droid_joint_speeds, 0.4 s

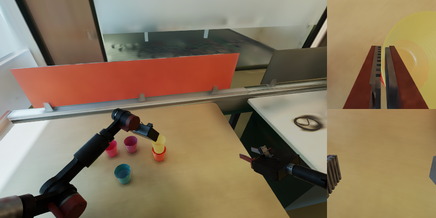R joints 98 -57 -83 -93 68 55 -40, 520 -377 192, 75 43 -51, 48 -88 -2, 70. L joints -127 -110 120 -61 -9 71 -7, 645 61 150, 36 -37 -85, -52 -84 15, 3. Torso joints 617. Base. Camera 102 -2 783, 78 1 -63, 1 -100 0

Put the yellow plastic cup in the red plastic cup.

[0.00, 0.00, 0.00, 0.00, 0.00, 0.00, 0.00, 0.00, 0.12, -0.04, -0.09, 0.25, 0.11, -0.30, 0.10, 1.00, 0.000, 0.000, 0.000, 0.000]
